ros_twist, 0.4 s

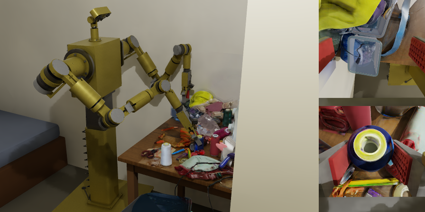R 624 -66 93, 50 14 -85, 26 -97 -1, 47. L 410 432 128, 0 -2 -100, 1 -100 2, 83. Camera 990 -1676 884, -32 88 -34, 94 34 0

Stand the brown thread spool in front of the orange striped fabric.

right_twist: {linear: {x: -0.003, y: 0.000, z: -0.002}, angular: {x: -0.01, y: 0.00, z: -0.01}}
right_gripper: {position: 0.065}
left_twist: {linear: {x: 0.000, y: 0.000, z: 0.000}, angular: {x: 0.00, y: 0.00, z: 0.00}}
left_gripper: {position: 0.083}
